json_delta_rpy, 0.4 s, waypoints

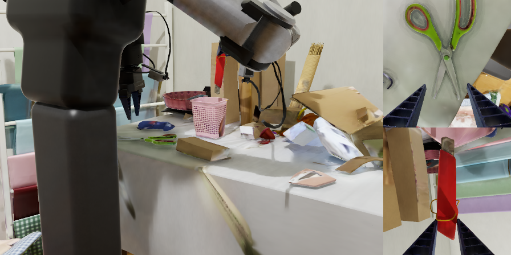R 475 -79 267, 38 83 -40, -89 44 8, 30. L 253 105 84, 5 -11 -99, -91 -41 0, 63. Camera -682 -868 350, 76 61 -22, 62 -78 0

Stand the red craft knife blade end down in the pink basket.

{"right": {"position": {"x": 1.6, "y": 4.6, "z": -83.6}, "rotation": {"roll": 0.1, "pitch": 0.0, "yaw": 0.1}, "grip": 0.00}, "left": {"position": {"x": 0.0, "y": 0.0, "z": 0.1}, "rotation": {"roll": 0.0, "pitch": 0.0, "yaw": -0.1}}}
